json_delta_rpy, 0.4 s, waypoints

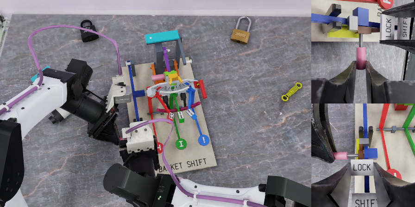R 248 58 104, 91 15 -39, 16 -99 1, 33. L 272 118 78, -23 -75 -62, -85 -15 50, 13. Camera 5 6 868, 42 1 -91, 0 -100 -1

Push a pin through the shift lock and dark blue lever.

{"right": {"position": {"x": 0.1, "y": -0.5, "z": -0.1}, "rotation": {"roll": -0.1, "pitch": -0.1, "yaw": -0.1}, "grip": 0.00}, "left": {"position": {"x": 3.1, "y": -7.9, "z": 0.4}, "rotation": {"roll": -0.5, "pitch": -0.6, "yaw": -0.1}, "grip": 0.00}}
